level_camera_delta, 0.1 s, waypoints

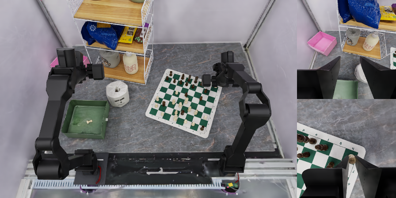R 340 897 596, 2 94 34, 100 0 -3, 10. L -288 660 528, -1 65 76, 100 0 2, 39. Camera 946, -3 87 50, 100 3 0

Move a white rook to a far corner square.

R498516499500500500495 L500500500500500500501
